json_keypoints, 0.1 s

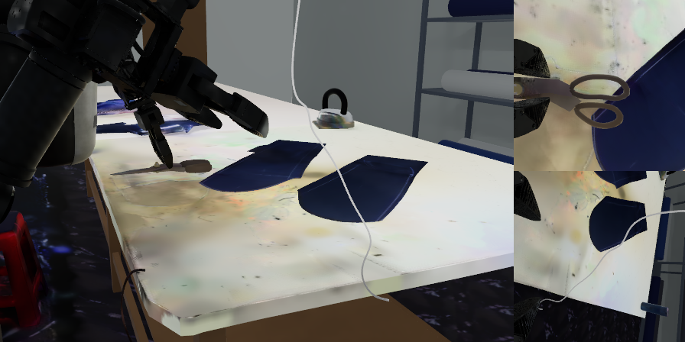R 269 -440 259, 76 32 -56, 39 -92 0, 92. L 293 242 54, 32 2 -95, 9 -100 0, 24. Camera 10 -1135 397, 36 90 -26, 93 -37 0
{"right": {"points": [178.0, -478.4, 326.5, 247.3, -387.9, 259.0, 291.3, -491.3, 259.0]}, "left": {"points": [254.1, 238.9, 167.1, 294.8, 219.8, 53.7, 291.0, 263.7, 53.5]}}

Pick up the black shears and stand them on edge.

{"left": {"points": [262.6, 212.8, 170.4, 302.2, 197.9, 57.7, 304.5, 217.7, 57.6]}}
